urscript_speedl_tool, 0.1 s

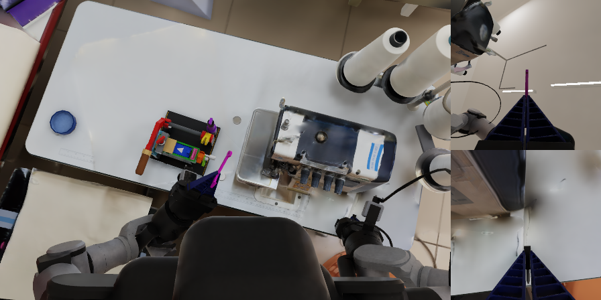R 366 1123 6, 18 86 48, 94 -1 -34, 9. L -21 909 109, 60 -55 58, -79 -53 30, 5. Camera 1159, 0 98 18, 100 0 0

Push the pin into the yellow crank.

speedl(in_tool([0.000, 0.000, 0.000, 0.00, 0.00, 0.00]), a=5) # right
rq_move(255) # right
speedl(in_tool([0.028, 0.018, -0.003, -0.23, 0.24, -0.70]), a=5) # left
rq_move(255) # left
